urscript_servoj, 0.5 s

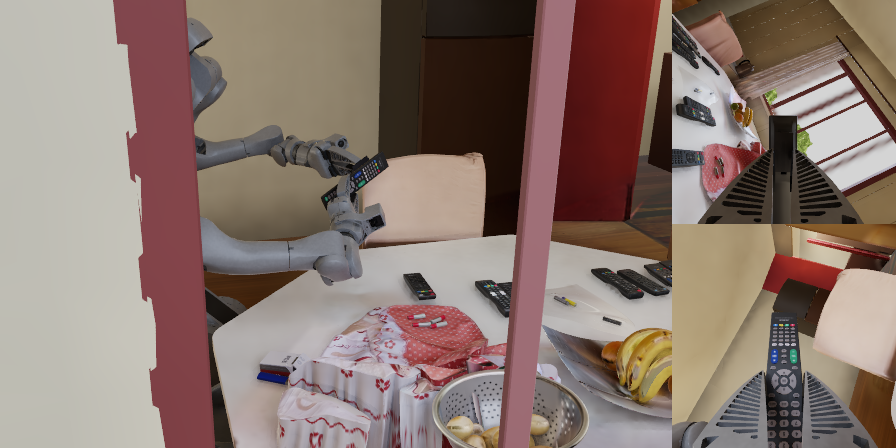R joints -37 -33 -19 -87 73 -64 63, 398 48 265, -3 97 23, 35 22 -91, 49. L joints 86 20 -34 -127 -97 57 -23, 408 152 297, 67 -74 8, -35 -22 91, 22. Camera 549 -1768 834, -10 93 -34, 99 10 0
servoj([-0.6389, -0.5684, -0.3327, -1.5153, 1.2704, -1.1151, 1.0966]) # right
rq_move(151) # right
servoj([1.5010, 0.3567, -0.5935, -2.2182, -1.7004, 0.9893, -0.3935]) # left
rq_move(209) # left

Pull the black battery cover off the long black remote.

servoj([-0.6402, -0.5690, -0.3327, -1.5162, 1.2697, -1.1156, 1.0960]) # right
rq_move(238) # right
servoj([1.5294, 0.3640, -0.6206, -2.2114, -1.6924, 1.0056, -0.4293]) # left
rq_move(218) # left
